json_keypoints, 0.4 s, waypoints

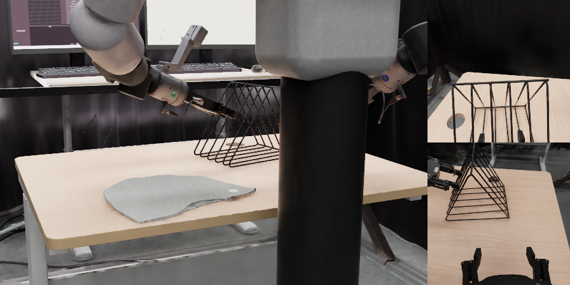R 267 -219 134, 82 11 -56, 13 -99 -1, 70. L 473 -61 108, 18 -89 -41, -98 -19 -1, 52. Camera -747 496 320, 90 -38 -20, -39 -92 0
{"right": {"points": [168.0, -232.7, 200.7, 260.8, -174.5, 134.0, 272.3, -264.2, 133.2]}, "left": {"points": [451.7, 46.3, 157.3, 437.3, -68.0, 107.8, 508.4, -54.3, 108.4]}}

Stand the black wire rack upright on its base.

{"left": {"points": [452.2, 32.9, 148.0, 438.2, -81.3, 98.2, 509.1, -67.2, 98.5]}}
